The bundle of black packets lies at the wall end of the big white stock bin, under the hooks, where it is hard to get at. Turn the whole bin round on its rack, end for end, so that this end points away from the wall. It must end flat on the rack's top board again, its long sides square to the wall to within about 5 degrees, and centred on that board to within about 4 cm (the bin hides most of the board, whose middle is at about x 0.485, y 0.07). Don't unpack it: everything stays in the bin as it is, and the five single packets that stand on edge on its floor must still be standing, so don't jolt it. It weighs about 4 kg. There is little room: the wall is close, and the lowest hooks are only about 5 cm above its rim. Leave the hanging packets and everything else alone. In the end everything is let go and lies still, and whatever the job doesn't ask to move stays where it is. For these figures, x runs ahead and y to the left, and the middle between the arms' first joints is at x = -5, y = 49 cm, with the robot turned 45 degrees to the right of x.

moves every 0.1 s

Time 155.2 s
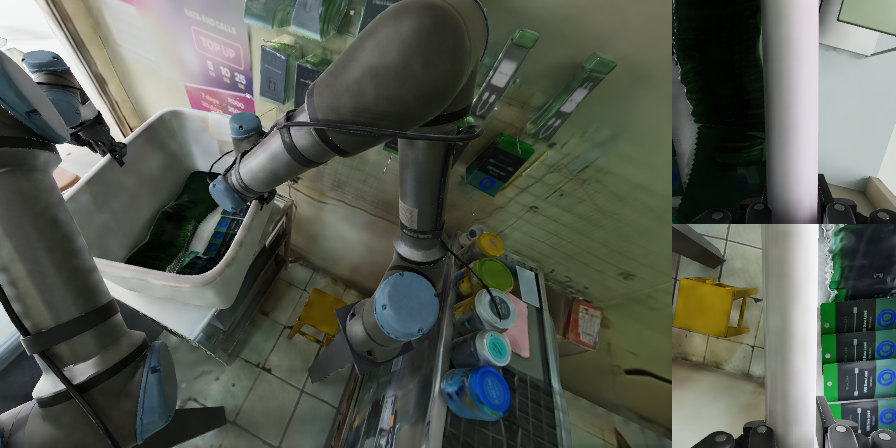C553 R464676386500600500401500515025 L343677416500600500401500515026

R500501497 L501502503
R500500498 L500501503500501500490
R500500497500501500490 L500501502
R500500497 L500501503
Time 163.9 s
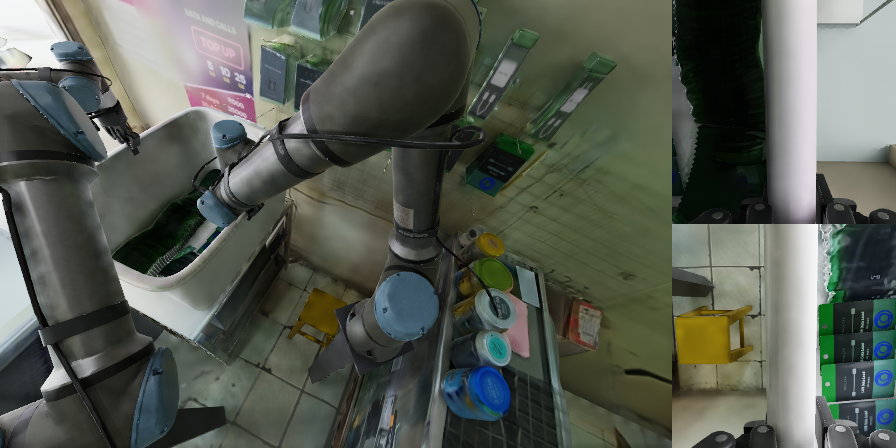C553 R457676375500600500408500539025 L347677434501600500408501539025

R499501498500502499490 L500500503500502500490
L499499503
L499498502
hold
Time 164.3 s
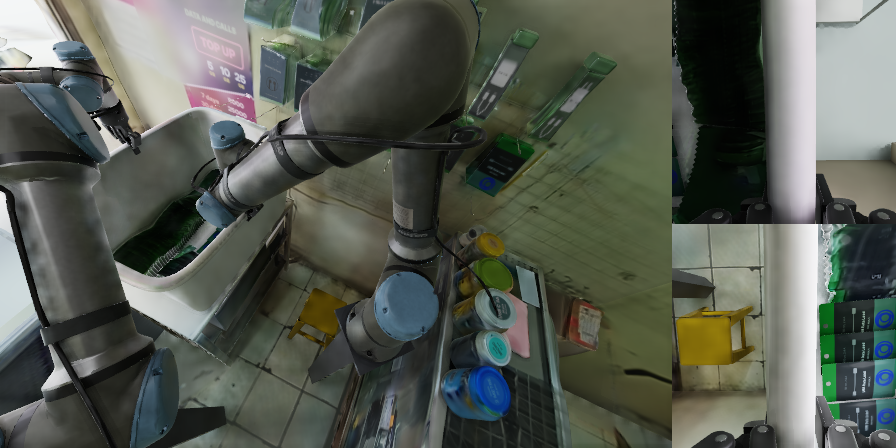C553 R457676374500600500408500540025 L348677435501600499408501540025

L498499500
L498499500
L498499500
L498499500
L498499500
L498499500
L498499500
L498499500
L498499500
L498499500
L498499500
R500502500 L498500500
R500504500 L498501500
R500505500 L498502500
R500506500 L498502500
R500506500 L499503500
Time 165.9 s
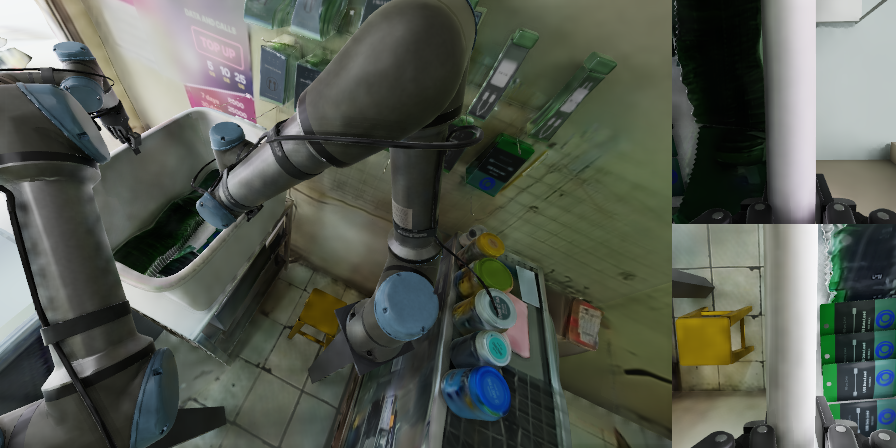C553 R457677375500600500408500540025 L347678435501600500408501540025

R500506500 L499503500
R500505500 L499503499
R500504500 L499502499
R501503500500500500519 L499502499501500500519
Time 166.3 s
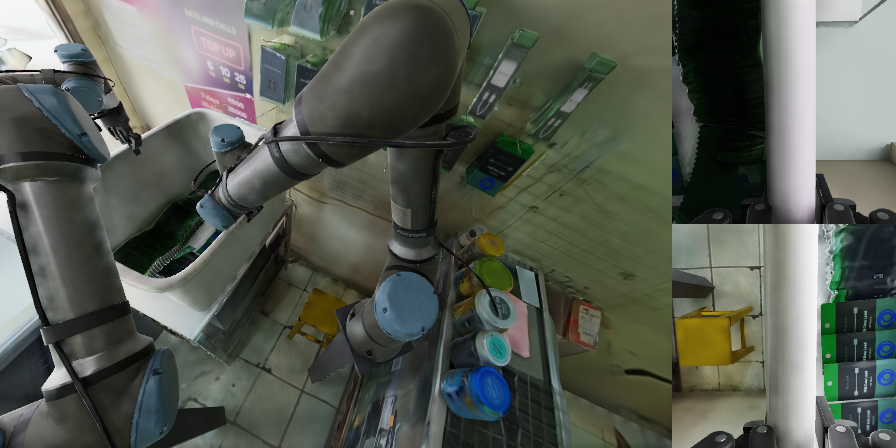C553 R457678375500600500408500540025 L347679435501600500408501540025

R501502500500500500519 L499501499500500500519
R501502500500500500519 L499500499500500500519
R500501500500500500514 L500500498499500500511
L501504497
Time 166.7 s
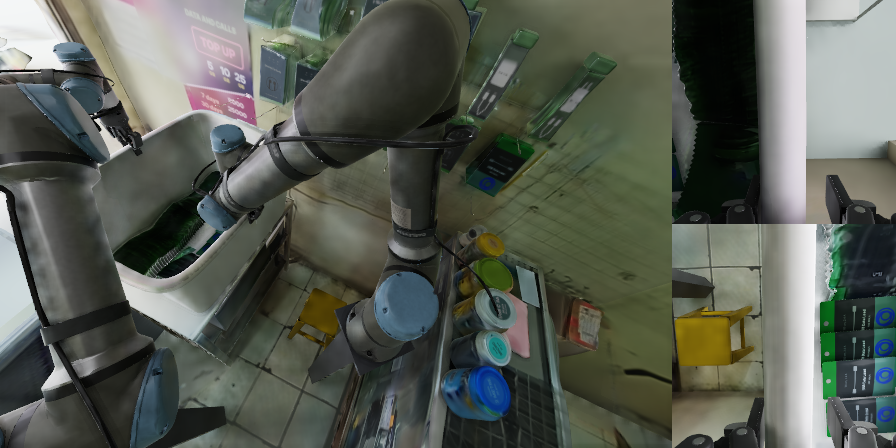C553 R457679374500600500408500540044 L347678436500600500408500540044

L501503498
hold
hold
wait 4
R500494500500500500540 L500495500500500500540
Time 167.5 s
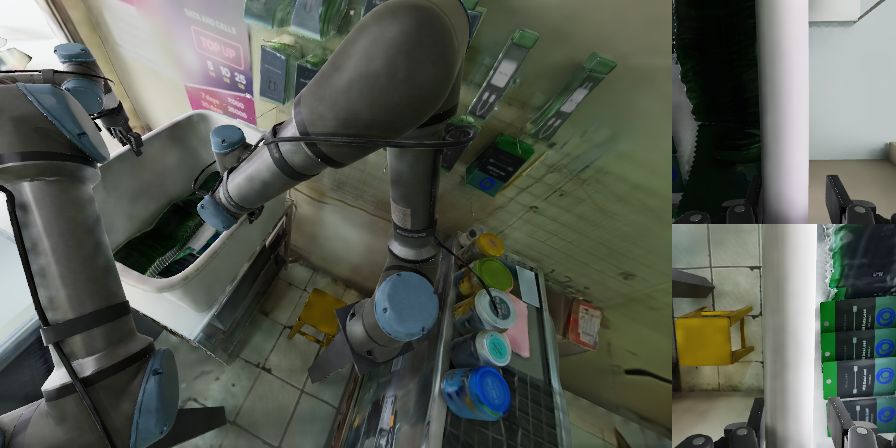C553 R457679374500600500408500540044 L347678435500600500408500540045

R500488500500500500540 L500489500500500500540
R499483500500500500540 L500483500500500500540
R498481501500500501532 L499478502501500500529
R496480502500500501519 L499478502501500500516
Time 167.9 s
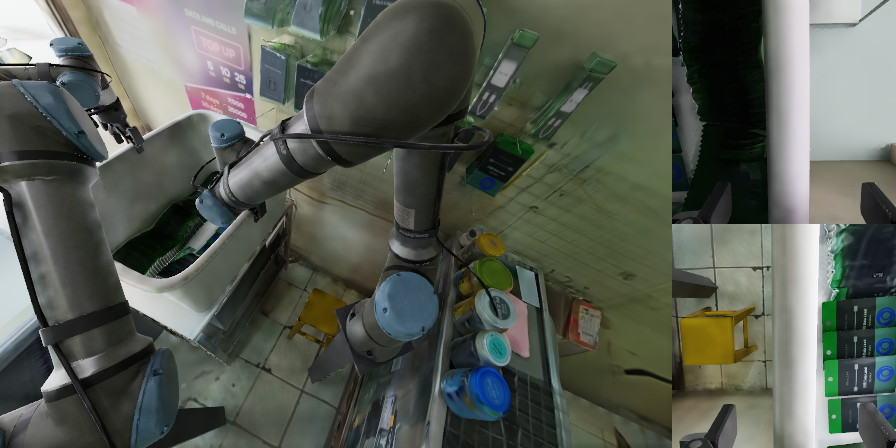C553 R458674374501600499408501540084 L347674435501600499408501540086

R497480502500500501507 L499479502
R496480502 L499479502
R497485501 L499483502
R497484501 L499483502
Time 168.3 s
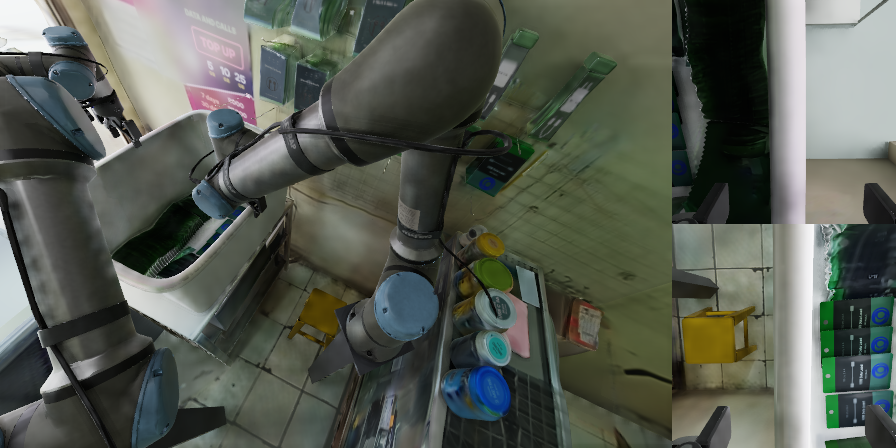C553 R457669374501600499408501540088 L347669435501600499408501540087

R497484501 L499482501
R497480501 L499479501
R497480501 L499479501
R497480501 L498479502
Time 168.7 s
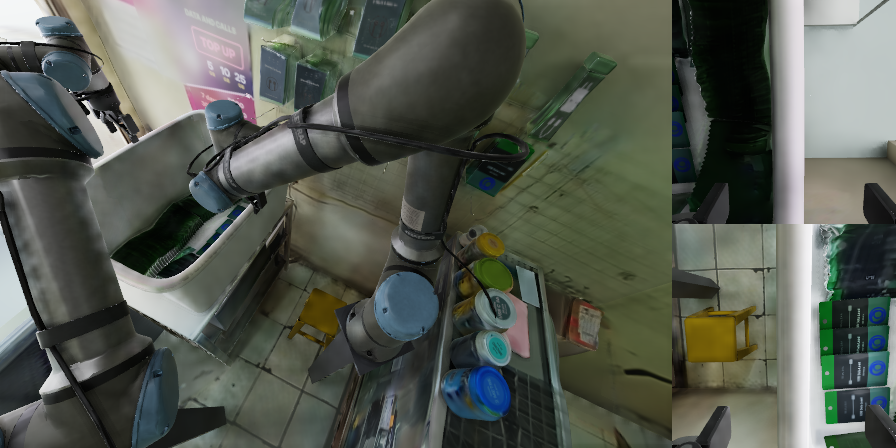C553 R458663374501600499408501540088 L347664435501600499408501540087

R496480502 L498478502
R496480502 L499478502
R497484501 L499483501
R498490501 L499489502
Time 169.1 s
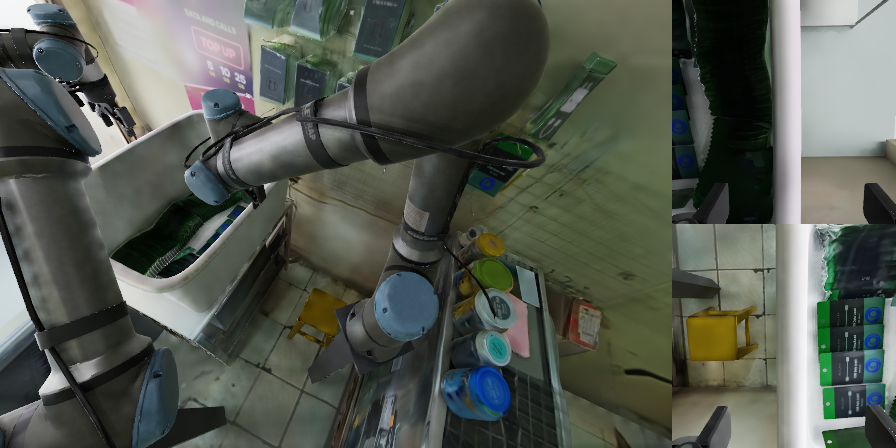C553 R457658374501600499408501540088 L347658435501600499408501540087

R498495501 L499494502
R497496501 L499495502
R497496501 L500497501
R498497501 L500497501
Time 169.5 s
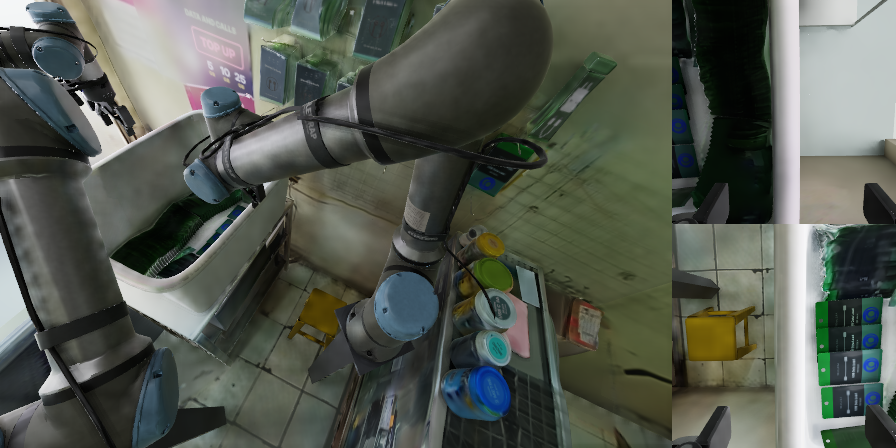C553 R457657374500600499408500540088 L347658435501600500408501540087

L500497501
L500498500
L500498500
hold
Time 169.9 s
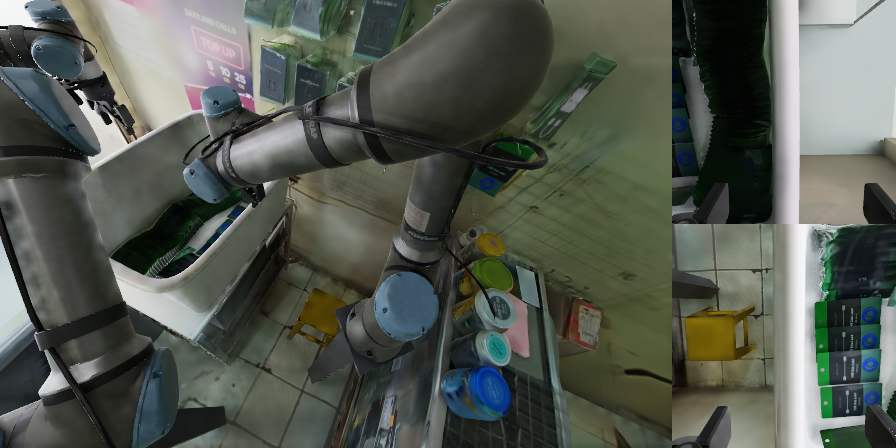C553 R457657375500600499408500540088 L347657435501600500408501540087

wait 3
R500499500500499500500
R501498501500498500500
R501496502501496500500
R502495503501494501500
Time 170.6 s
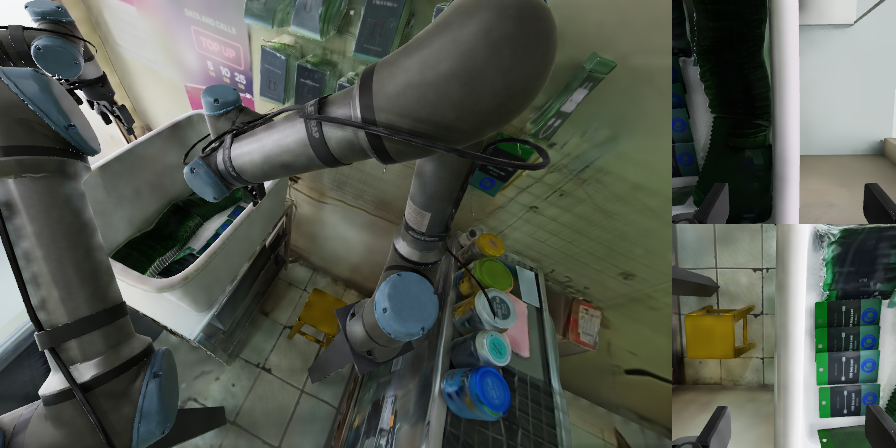C553 R457656375500600500407500537088 L347657435501600500408501540087

R502493503501493501500
R504492503500491501500
R505492503500490500500
R505490504500489500500
